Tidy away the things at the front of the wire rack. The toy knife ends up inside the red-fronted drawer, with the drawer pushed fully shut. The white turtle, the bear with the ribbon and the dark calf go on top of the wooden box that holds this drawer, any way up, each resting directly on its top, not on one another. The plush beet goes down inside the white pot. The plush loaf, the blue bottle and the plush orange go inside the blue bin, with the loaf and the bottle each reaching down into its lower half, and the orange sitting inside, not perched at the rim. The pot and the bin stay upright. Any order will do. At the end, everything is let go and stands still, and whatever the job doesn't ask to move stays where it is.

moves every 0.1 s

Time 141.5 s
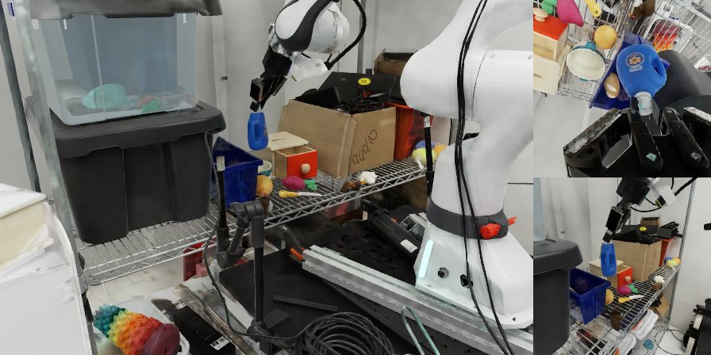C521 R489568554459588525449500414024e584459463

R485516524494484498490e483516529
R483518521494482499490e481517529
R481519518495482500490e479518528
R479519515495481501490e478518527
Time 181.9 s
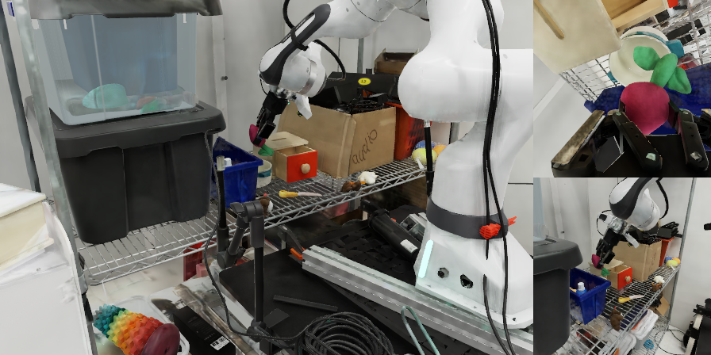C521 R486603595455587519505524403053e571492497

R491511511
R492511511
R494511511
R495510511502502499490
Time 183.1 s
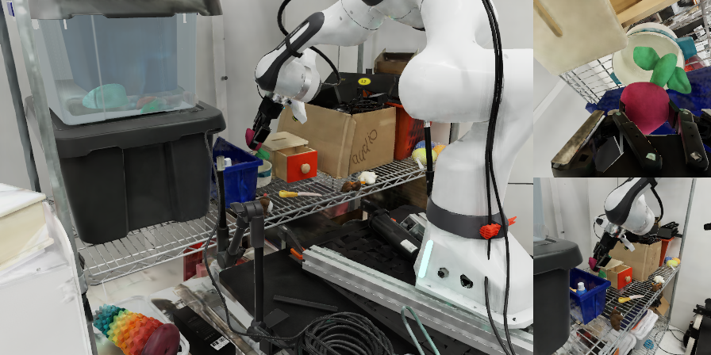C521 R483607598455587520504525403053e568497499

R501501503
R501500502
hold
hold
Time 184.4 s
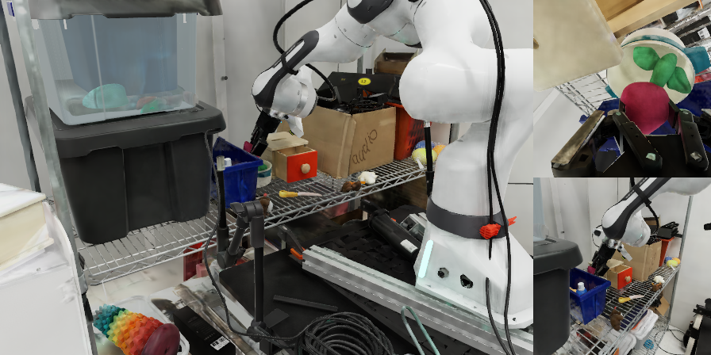C521 R481618600456587521503525403053e565506502

R494515507
R495513506
R495512506
R496511505
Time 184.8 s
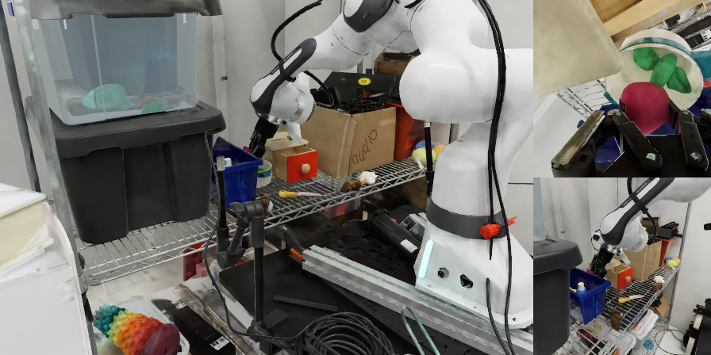C521 R480623600455587521503525403053e564510503

R496511505
R496510505
R496510505
R497509504
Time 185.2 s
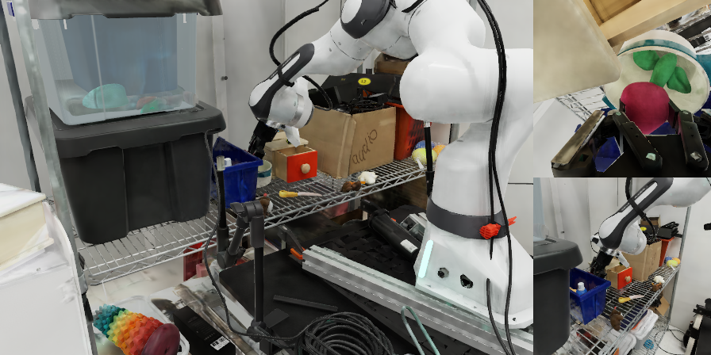C521 R479626601455587521503525403053e563513503

R497506504
R498503503
R499501503
R499500502
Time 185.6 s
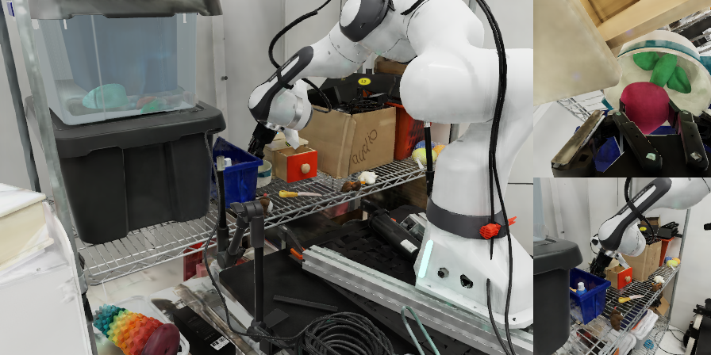C521 R479627601455587521503525403053e562514503

R500500502
hold
hold
hold
hold
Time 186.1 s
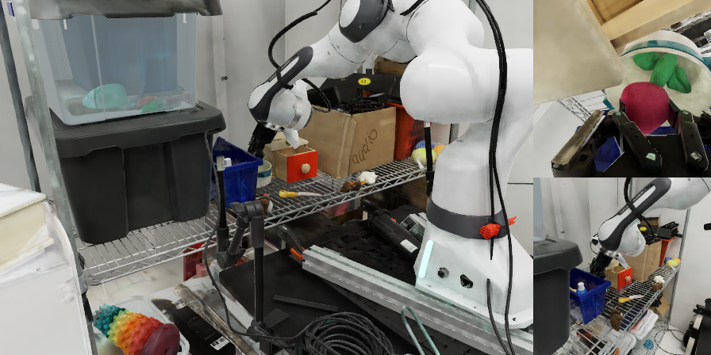C521 R479627602456587522503526403053e562515503

hold
hold
hold
R500499500499501500518
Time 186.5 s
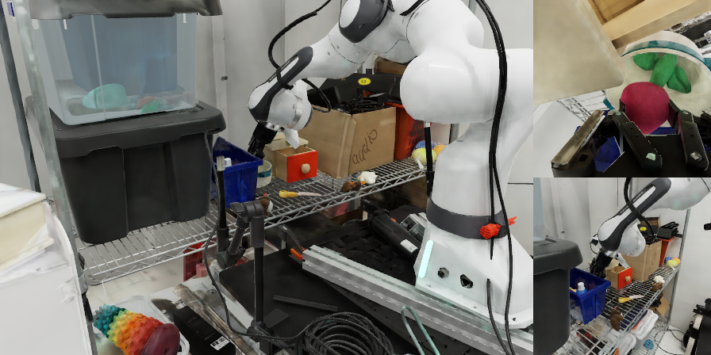C521 R479627602456587522504526404053e562515503

R500499499499501500518
R500499499499501500518
R500498499499501500512
R503485496499500499500
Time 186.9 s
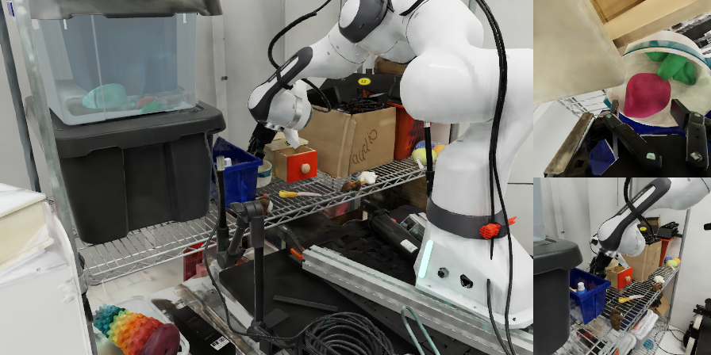C521 R479627602456587522504526404071e562514503

R507472493499499498500
R511460490498497494500
R515452485497494489500
R529452478496491485500
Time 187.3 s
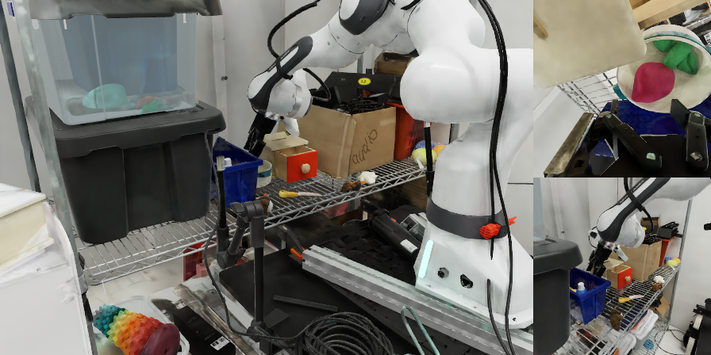C521 R479618604458588521508527404071e562509502

R541455474496489482500
R553466473495488482500
R560476473495488482500
R563483474495488482500
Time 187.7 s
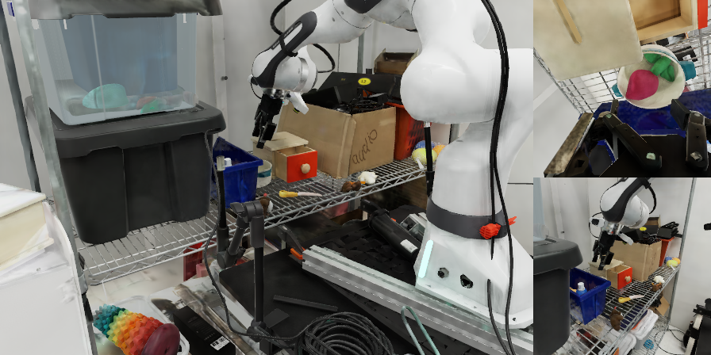C521 R490607601470594515521522405071e563498498

R549491477496491487500
R549495479495490488500
R551498480495489487500
R557499482495488486500
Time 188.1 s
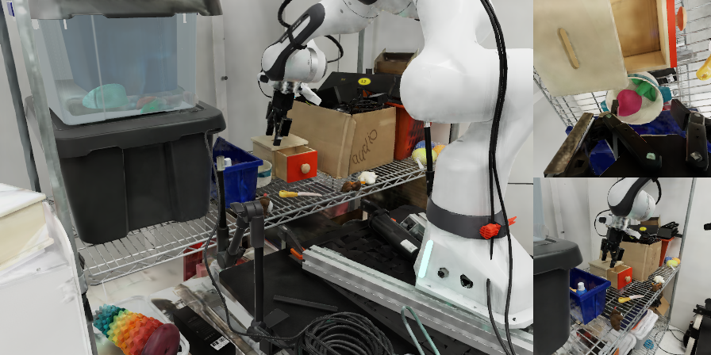C521 R502606599479597511531517407071e566493497

R546498484496491489500
R546501486495490489500
R548506487494489488500
R551509489494488487500
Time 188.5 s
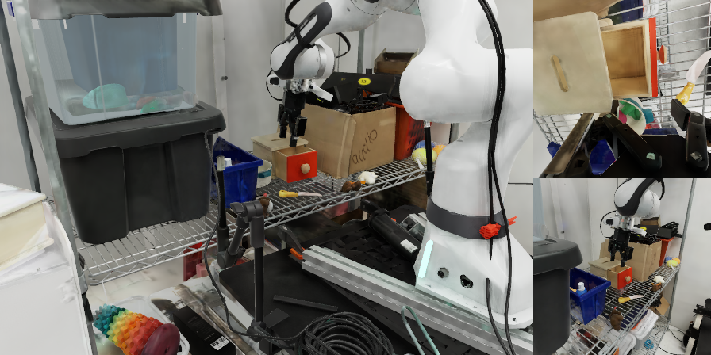C521 R514607599488599506541510409071e568493497

R548517493494488487500
R542524497494488488500
R528536498495491491500
R516546498496494494500
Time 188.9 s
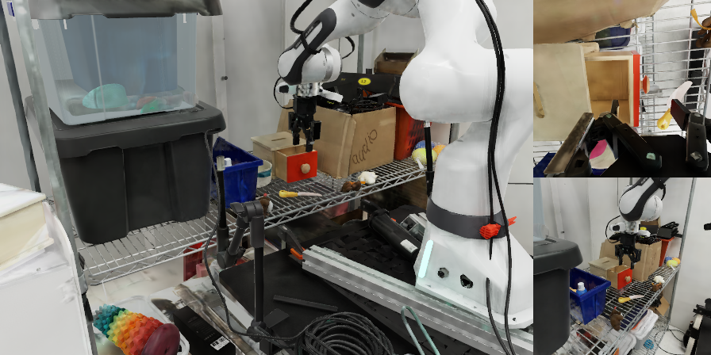C521 R525614598498600501549502413071e568495498

R508540498497496497500
R507528495498497498500
R508514494
R511504491
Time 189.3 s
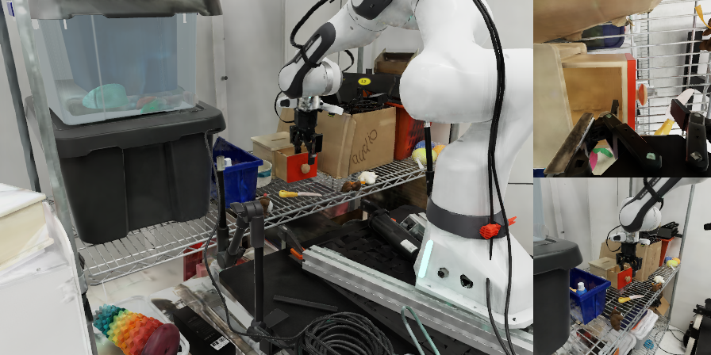C521 R526622596499600498550499414071e568500500

R513500486
R515500480
R518499475
R520496472
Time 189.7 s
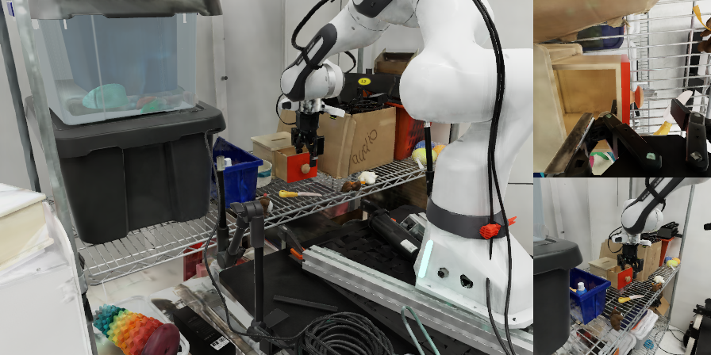C521 R528624594499600499551500414071e569498500

R521494470
R520493472
R517493476
R514487482
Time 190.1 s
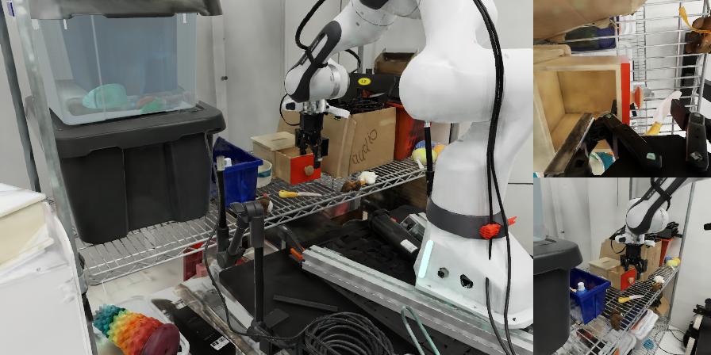C521 R530623590499600499551500414071e570494498

R510482487
R508473488
R507465487500499499500
R497462478499505497500
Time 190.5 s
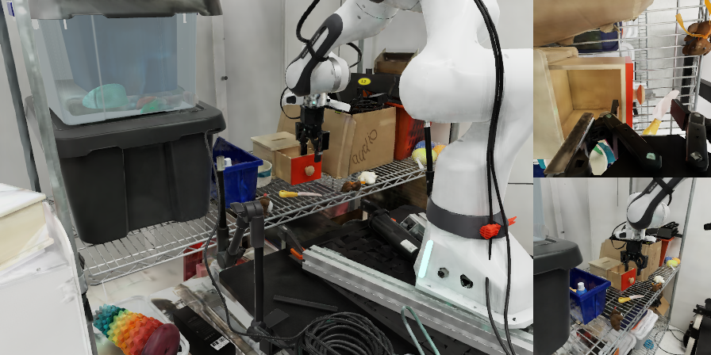C521 R531617592500600502550502414071e570491496

R486461467498511495500
R475466459498515493500
R468472454498517492500
R476480458498514492500
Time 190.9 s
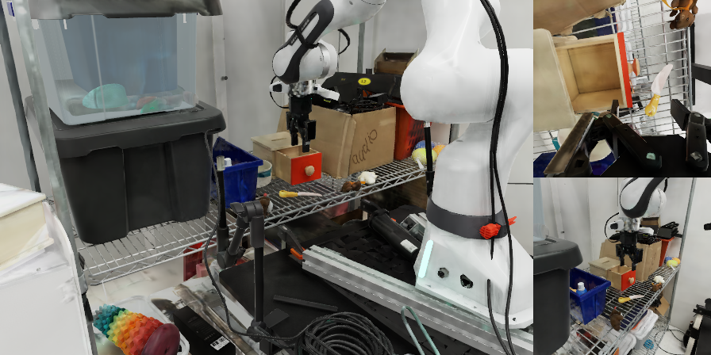C521 R520608585503600501538500408071e565485491

R480490460499515490500
R483497461500516488500
R491500467500513489500
R493510470500513489500
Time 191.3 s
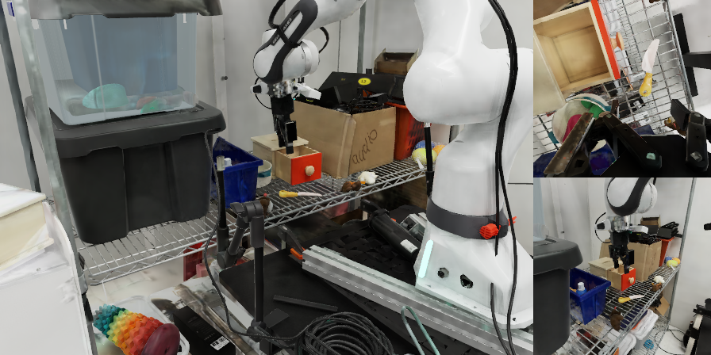C521 R510607577510600501525498403071e558483488

R498515474501513489500
R501519478501512489500
R505522483501510490500
R508523487501509491500
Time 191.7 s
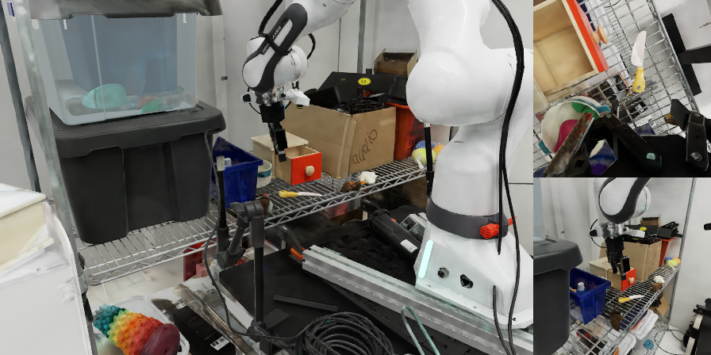C521 R507612572517598501513499401071e553484486

R511521492500508492500
R512517495500506493500
R511514497500505493500
R510512498501505494500
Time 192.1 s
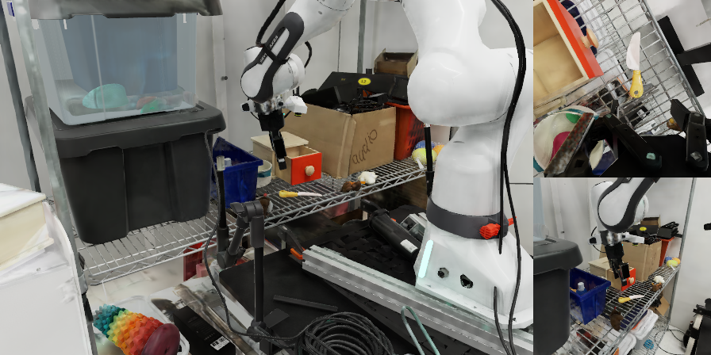C521 R508617570521598501507499400071e550487487

R508512498501504494500
R508512497500504494500
R508511497500503494500
R508508498500503495500
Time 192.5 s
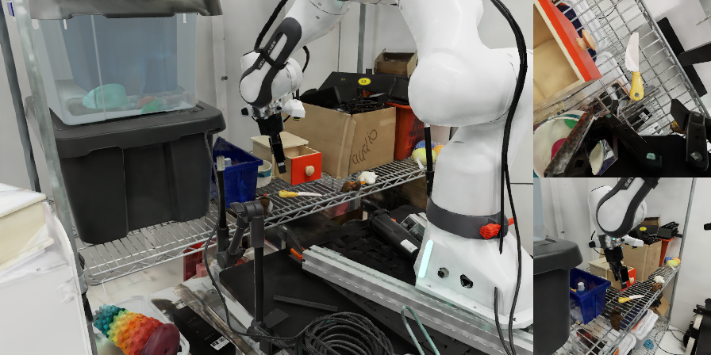C521 R508619570523597501504500400071e549488487

R508505498500502495500
R508503498500501496500
R508502498499501496500
R508502498499501496500
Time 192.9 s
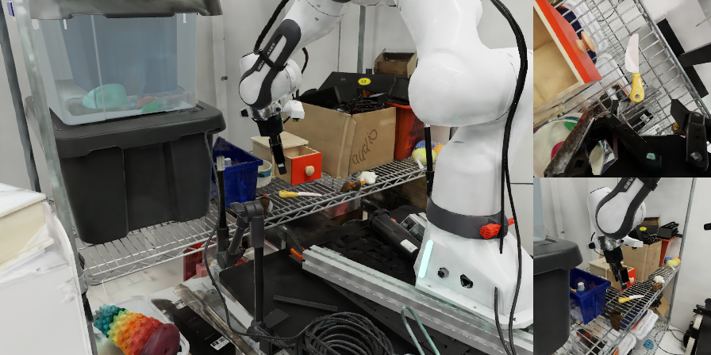C521 R509620570525597501503500400071e548489488

R506502498
R504502499
R501501499
hold
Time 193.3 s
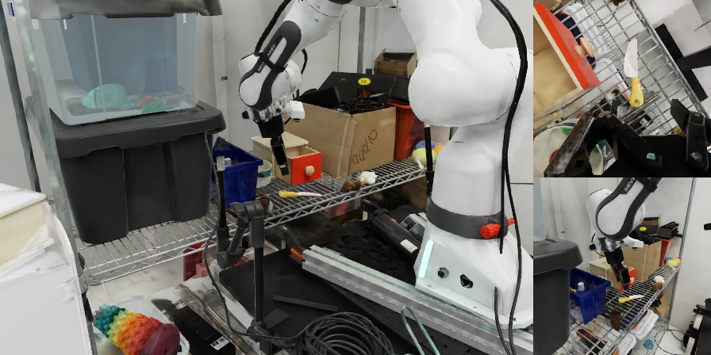C521 R510620570528596500503500400071e548490488

hold
hold
hold
hold
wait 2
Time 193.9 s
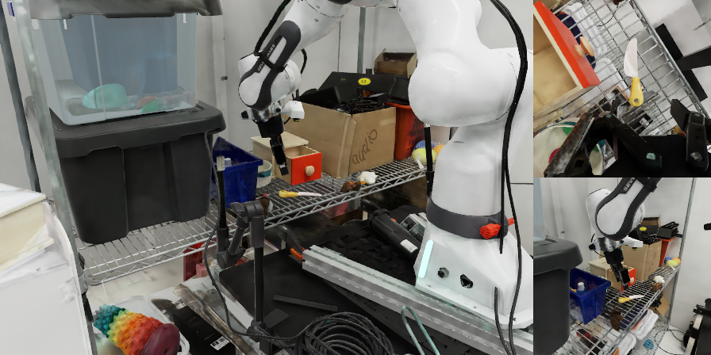C521 R510620570528596500503499400071e548490488

hold
hold
hold
R505515500500499501468
R508526500500499501468
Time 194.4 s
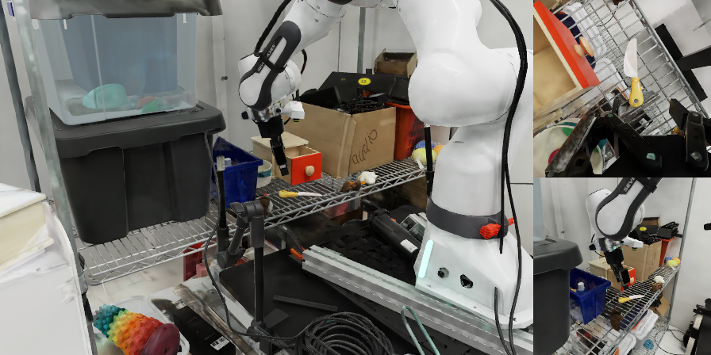C521 R511621570528596500503499400063e548490488

R508530501500499501472
R507532502501499502481
R504530504502498503491
R503525505502498503500
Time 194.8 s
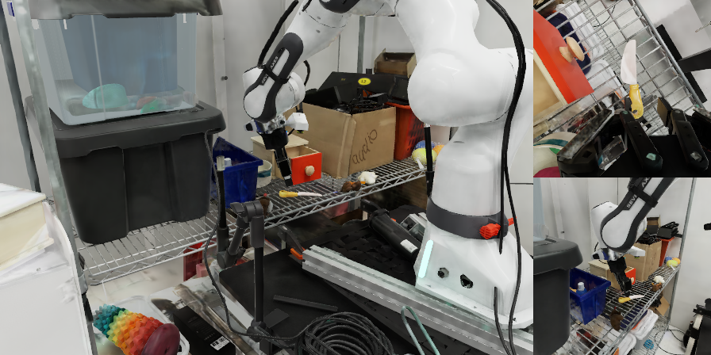C521 R513630569528596498503497400040e548494491

R502521505502499502500
R501514506502499502500
R500512507502499502500
R500511507503499502500
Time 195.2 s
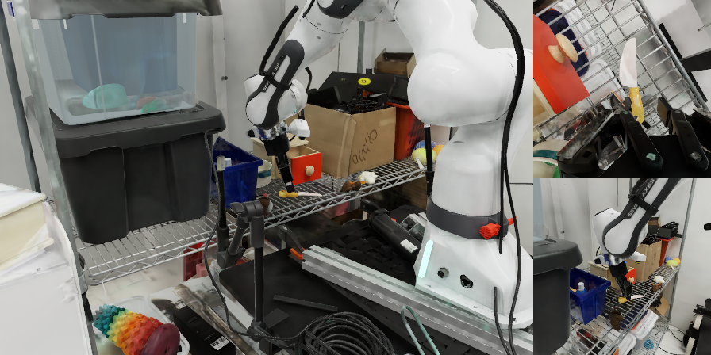C521 R514634568528596498503497400040e548496492

R501511507503498502500
R501511507503498502500
R502510507503499502500
R501509507503499502500
